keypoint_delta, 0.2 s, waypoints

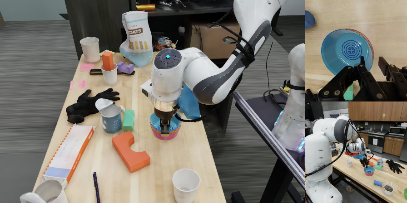R 40 648 669, 1 97 24, -3 24 -97, 36. Camera 716, 0 61 79, 100 1 0

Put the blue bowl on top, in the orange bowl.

R501497500500499504500501496
